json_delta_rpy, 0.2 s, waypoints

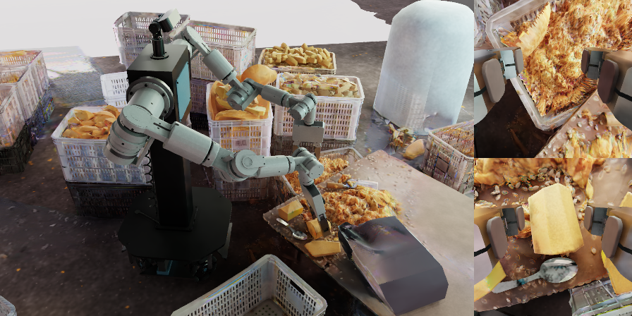R 689 -69 352, 29 16 -94, 35 -94 -5, 101. L 634 407 399, 4 34 -94, 99 -12 0, 101. Camera 456 -1499 1675, -9 82 -56, 99 10 0

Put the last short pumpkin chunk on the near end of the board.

{"right": {"position": {"x": -1.6, "y": -2.1, "z": 6.0}, "rotation": {"roll": 0.1, "pitch": -0.4, "yaw": 0.1}}, "left": {"position": {"x": 0.1, "y": -0.2, "z": -0.1}, "rotation": {"roll": 0.0, "pitch": -0.1, "yaw": 0.1}}}
